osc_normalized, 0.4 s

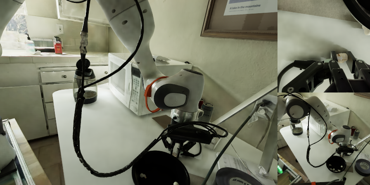R 503 -376 13, 0 -1 -100, -54 84 -1, 23. Camera 46 -537 444, 71 60 -36, 67 -74 9

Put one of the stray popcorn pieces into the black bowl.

[0.001, -0.005, 0.468, 0.000, 0.000, 0.000, 0.48]
